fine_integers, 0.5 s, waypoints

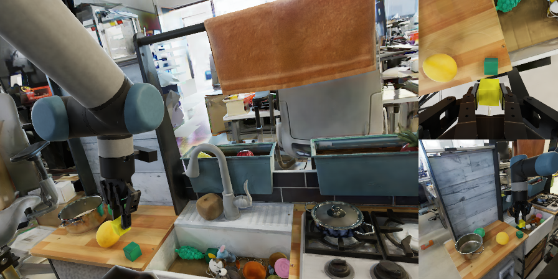R 558 150 113, -18 12 -98, -29 -95 -7, 28. Camera 179 -294 428, 86 41 -30, 37 -91 -19
55774,14965,11264,-29976,4392,3022,2761

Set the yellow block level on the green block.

56103,14875,10184,-29989,4385,2984,8
